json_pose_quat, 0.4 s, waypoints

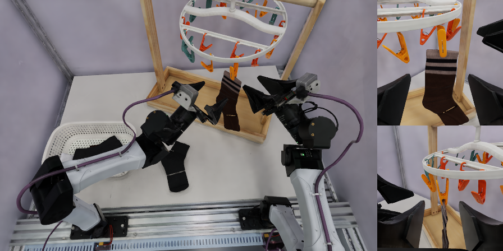R 285 -223 421, 75 54 37, 57 -82 2, 51. L 300 -110 376, 63 -70 33, -74 -67 0, 85. Camera -126 -29 888, 52 -1 -85, -5 -100 -2
{"right": {"position": [0.285, -0.223, 0.421], "rotation": [0.243, -0.531, -0.177, -0.792], "gripper": 0.051}, "left": {"position": [0.300, -0.110, 0.376], "rotation": [0.332, 0.529, -0.234, 0.745], "gripper": 0.085}}

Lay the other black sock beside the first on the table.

{"right": {"position": [0.290, -0.222, 0.409], "rotation": [0.255, -0.547, -0.169, -0.779], "gripper": 0.052}, "left": {"position": [0.284, -0.061, 0.339], "rotation": [0.236, 0.662, -0.174, 0.690], "gripper": 0.086}}
